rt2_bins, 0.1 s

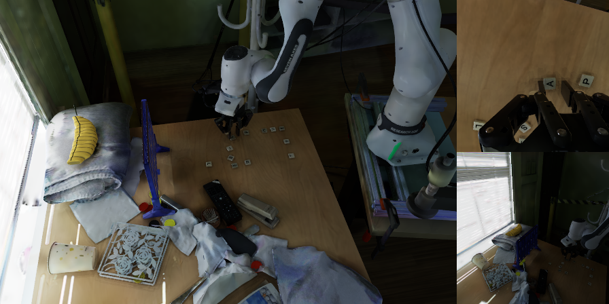R 518 -54 24, 2 -1 -100, -90 -44 -1, 31. Camera 483 876 1020, 4 -65 -76, -100 -6 0

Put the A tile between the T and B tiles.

0 128 128 128 128 128 128 162
